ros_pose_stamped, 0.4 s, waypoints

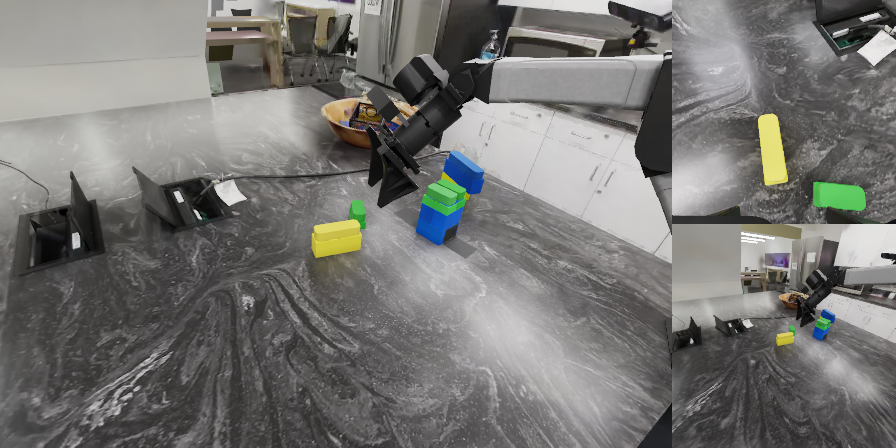R 543 24 123, 53 47 -71, 67 -74 1, 74. Camera 298 563 454, 43 -69 -58, -83 -56 5
pose: {position: {x: 0.5434, y: 0.0238, z: 0.1228}, orientation: {x: -0.861, y: -0.336, z: -0.358, w: 0.131}}
gripper: {position: 0.0740}

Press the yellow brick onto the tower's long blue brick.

pose: {position: {x: 0.5579, y: 0.0433, z: 0.0974}, orientation: {x: -0.832, y: -0.387, z: -0.361, w: 0.169}}
